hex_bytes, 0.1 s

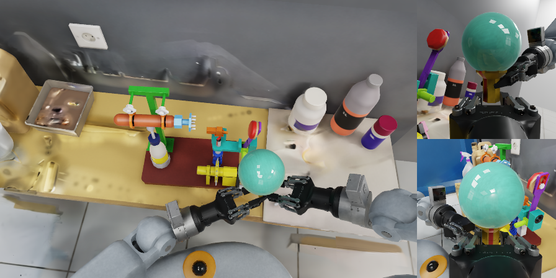R 139 789 273, -81 47 34, 43 9 90, 32. L 141 810 269, 93 -12 35, 32 -23 -92, 32. Camera 991, 0 89 46, 100 0 0

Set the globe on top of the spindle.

800800800800800800FFF800800800800800800FFF
